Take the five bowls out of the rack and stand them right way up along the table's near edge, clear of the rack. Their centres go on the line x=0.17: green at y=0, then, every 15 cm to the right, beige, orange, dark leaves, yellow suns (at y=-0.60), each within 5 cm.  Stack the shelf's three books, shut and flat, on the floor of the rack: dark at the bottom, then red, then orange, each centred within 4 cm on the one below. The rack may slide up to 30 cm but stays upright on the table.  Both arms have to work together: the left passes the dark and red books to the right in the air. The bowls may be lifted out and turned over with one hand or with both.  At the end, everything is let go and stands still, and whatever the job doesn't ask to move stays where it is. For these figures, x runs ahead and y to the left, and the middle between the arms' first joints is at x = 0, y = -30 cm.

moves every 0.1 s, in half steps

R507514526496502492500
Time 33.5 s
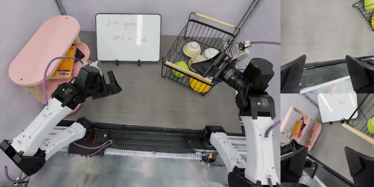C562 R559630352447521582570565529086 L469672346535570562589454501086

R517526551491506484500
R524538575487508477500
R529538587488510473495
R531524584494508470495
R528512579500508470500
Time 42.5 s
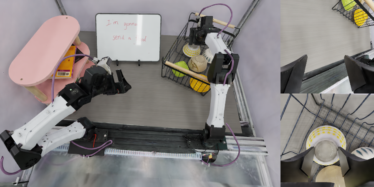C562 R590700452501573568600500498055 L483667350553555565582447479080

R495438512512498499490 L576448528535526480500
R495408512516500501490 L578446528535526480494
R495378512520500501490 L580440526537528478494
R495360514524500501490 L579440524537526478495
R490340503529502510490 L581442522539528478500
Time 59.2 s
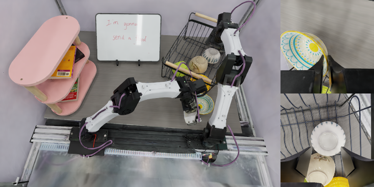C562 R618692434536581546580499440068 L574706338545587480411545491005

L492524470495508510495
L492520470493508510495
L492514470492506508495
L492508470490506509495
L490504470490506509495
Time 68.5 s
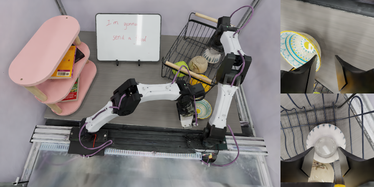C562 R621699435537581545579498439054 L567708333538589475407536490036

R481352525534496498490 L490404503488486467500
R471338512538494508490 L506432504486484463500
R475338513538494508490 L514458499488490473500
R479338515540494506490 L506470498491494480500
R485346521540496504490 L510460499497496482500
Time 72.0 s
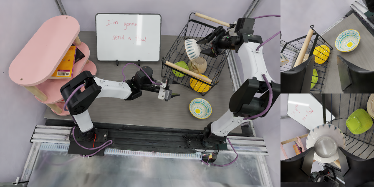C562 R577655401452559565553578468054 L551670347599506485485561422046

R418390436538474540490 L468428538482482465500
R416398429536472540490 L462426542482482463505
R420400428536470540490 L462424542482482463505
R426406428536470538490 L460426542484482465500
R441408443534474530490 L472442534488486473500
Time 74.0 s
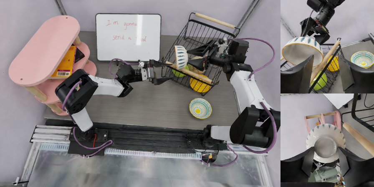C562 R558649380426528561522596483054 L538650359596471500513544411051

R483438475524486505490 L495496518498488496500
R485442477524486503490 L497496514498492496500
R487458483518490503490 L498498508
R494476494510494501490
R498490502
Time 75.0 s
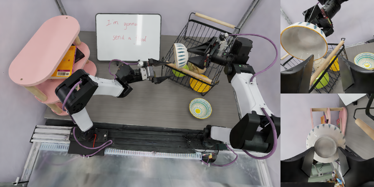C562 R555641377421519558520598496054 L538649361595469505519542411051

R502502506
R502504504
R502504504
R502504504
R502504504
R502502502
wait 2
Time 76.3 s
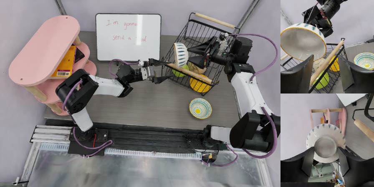C562 R556641377422520559521598494054 L538649361595469505518542411051

L539488510
L537490510
L533494512500492502500
L533492514500492502500
L533492512502492502500
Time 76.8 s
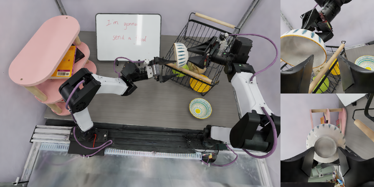C562 R556641377422520559521598494054 L544647361595469504518542411051

L531492512502492502500
L531492514502492502500
L531492512500494502500
L525494511500494502500
L519496509
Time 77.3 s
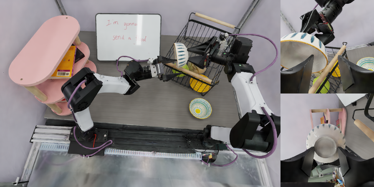C562 R556641377422520559521598494054 L547646362595470505518542411051

L514496507
L514496507
L514494507
L512496505
L506500504
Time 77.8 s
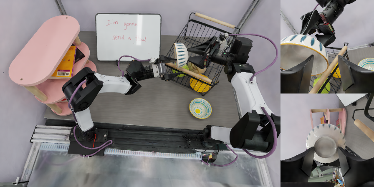C562 R556641377422520559521598494054 L548646363595470506520543412051

hold
hold
hold
hold
hold
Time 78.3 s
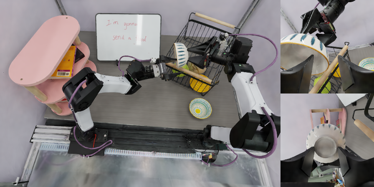C562 R556641377422520559521598494054 L549646364595470508521543412051

L500498498500502500460
L500498498500502500460
L500498498500502500460
L500498498500502500486
L500496500502500500493
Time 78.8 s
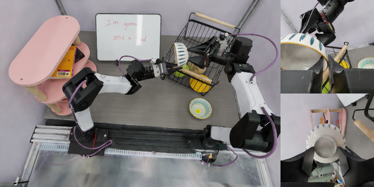C562 R556641377422520559521598494054 L549646363595471507520543412006

L498496500502500500494
L498496500502500500494
L498498500
L500498500
R500500500500500500515 L500496500
R500500500500500500515
R500500500500500500514
R500504500 L498490500
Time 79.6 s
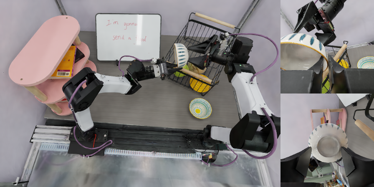C562 R556640377422520559521598495068 L549647363596472507519542411006

R500506502 L498490500
R500506502 L498490500
R500506502 L498490500
R524506505498498496500 L479510487504502508494
R551506509497498490500 L463530474507502518494
R541524516495494476500 L466552458508506534494
R521550521492490462500 L473566443509506546494
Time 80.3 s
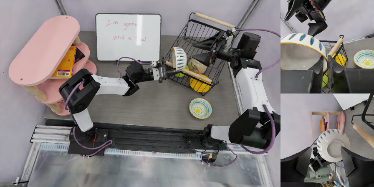C562 R561637379423521560524597498068 L547652361598479506515545412006

R499584514485482453500 L485562441513508549494
R499606510481482447500 L490570436515508551494
R514616507479482445500 L494580430513510555494
R528616502479480443500 L492586434511510557494
R540616498479478443500 L485578447513506555494
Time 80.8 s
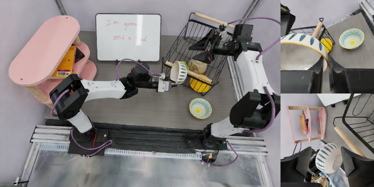C562 R563648385426545551551586499068 L546667349599514498491551415006

R548614491477474443500 L481560455515506553494
R553612483477472443500 L476546457519508549494
R557608481475470443500 L472540458519510549494
R561606477475468445500 L466538460517512547494
R565602476473468445500 L460540462517514549494
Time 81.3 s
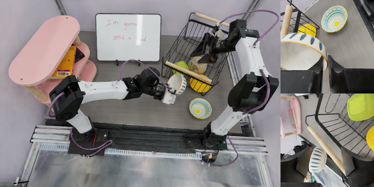C562 R571663388437568537574567503068 L543679342589545495469551419006

R565598474473468445500 L460540466515514549494
R565592474473468445500 L462542466515516551494
R561584473471468446500 L470546468515516551494
R557578473471466446500 L474558469513516555494
R551572473471466446500 L476568471511516559494
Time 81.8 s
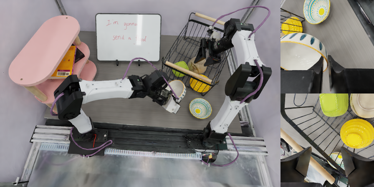C562 R581675390455586523589543512068 L541685337572569492448546428006

R550568471469466446500 L476568473511514559494
R548560471469468446500 L479562475513514559494
R547552473469470444500 L479556475513514557494
R545550473469470444500 L479554477513514559494
R545548473469470444500 L477554479513514559494
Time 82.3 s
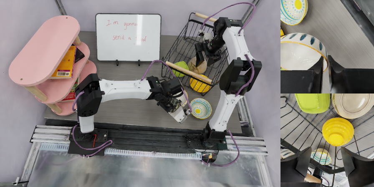C562 R587682393479597511595517525068 L542694333547588493430533437006

R544564464469474450500 L475552481513512557494
R542574458472480458500 L469548482511512553494
R538578454474484467500 L465540484511510547494
R530566460479488475500 L463526488506506538494
R523538475485490483500 L463528490506504532494
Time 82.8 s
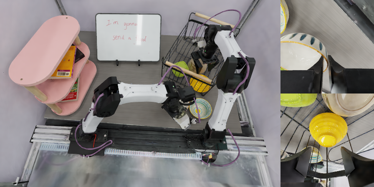C562 R591693389496600501595504532068 L543701331526597496420519444006

R515520479489492487500 L465532490503502526494
R511514477487492489500 L469536490503502524494
R509514473487494491500 L473536489503502522494
R508514469485494491500 L475532489503502520494
R508514469485494491500 L477526491503502518494
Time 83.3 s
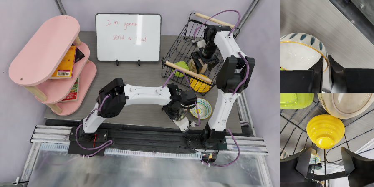C562 R592693390498600501594501533068 L542706330518598497418514445006

R506512472486494493500 L479522491503502518494
R505508478490496495500 L479522491503502516494
R503504484492498498500 L477522491501502516494
R503504486492500498500 L473516491501502516494
R501500490 L475512491501502514494
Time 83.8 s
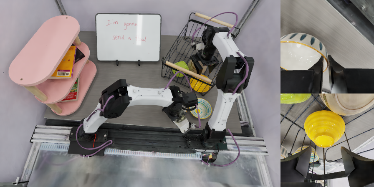C562 R593695387501600497593500536068 L543709330516599498417512446006

R500500496 L475508491501502514494
L475506491501500512494
L475506491501500512494
R498502504 L475508491501500512494
R498502506 L480508493501500510494
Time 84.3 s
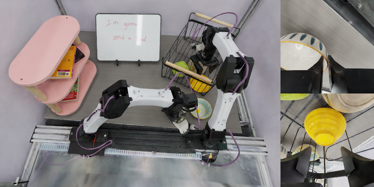C562 R593695386502600496593500536068 L541709329513599498416510447006

R498502506 L486506497500498506494
R498500506 L490506501
R498498506 L494504500
R498496506 L496504500
R498496504 L496504500
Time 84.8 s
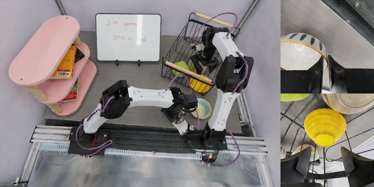C562 R593695387502600495593500536068 L540709329511599499416509447006

R500498504 L496504500
L496504500
L496504500
hold
hold
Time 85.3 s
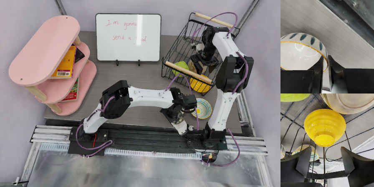C562 R593695387502600496593500536068 L539710329509600498416507446006

L506496502
L506496502
L506496502
R499512490 L506502502498500498494
R499522482 L504508502
R499528476 L504510502
R499524480 L502512502496500500494
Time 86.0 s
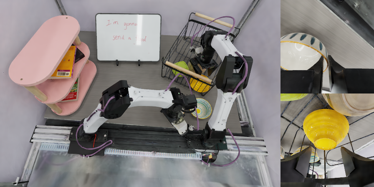C562 R593699385502600493593501536068 L540710329510599499416508446006

R500510494508500502500 L500514502
R500504502510500501500 L498516500
R500504500510500499500 L500518498
R500506496506500500500 L498520498494502502494
R500508494 L498522498494502502494
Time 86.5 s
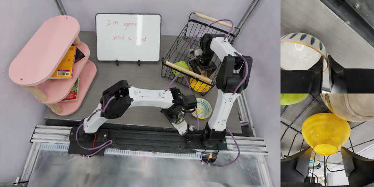C562 R593703385502600494593501536068 L540711329511599499416508446006

R500506496 L498520498494502502494
R500502494 L498518498494502502494
R500498494 L498516498
R500496492 L498514498
R500494492 L498514498
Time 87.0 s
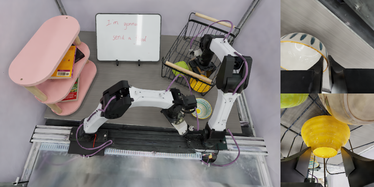C562 R593704385502600495593500536068 L540712329510599498416508446006

R499494490 L498514498
R499494490 L498512500
R500494492 L498508500
R500494494
R500496498
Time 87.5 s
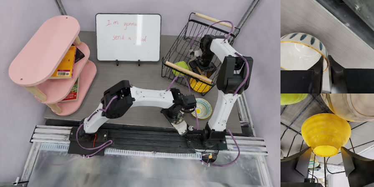C562 R593704384502600496593500536068 L540713329510599496416506446006

hold
hold
hold
hold
R500500500500500500460 L498500498500500500526
R500500500500500500460 L500500498500500500526
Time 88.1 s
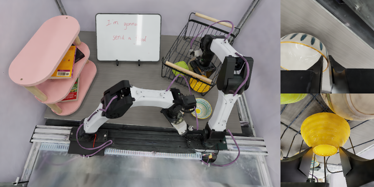C562 R593704384502600496593499536059 L540713329510599496416506447018

R500500500500500502460 L498500498500500500523
R500500500500500502460
R498502500500500502460
R498502500500500502460
R498500500
